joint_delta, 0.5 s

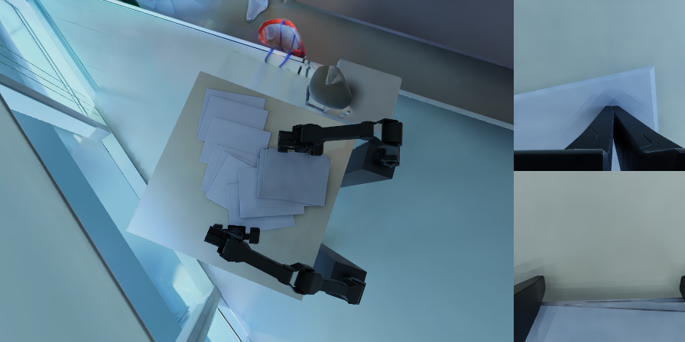R joints 13 118 82 -54 1 90, 371 -195 13, 1 -1 -100, -97 -23 -1, 86. L joints -3 148 132 -70 12 -107, 512 212 15, 7 -21 -98, 97 23 2, 0. Camera 470 81 1070, 4 -12 -99, -95 -32 0

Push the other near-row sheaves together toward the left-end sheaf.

R516502500502494521500 L503504496515540499500
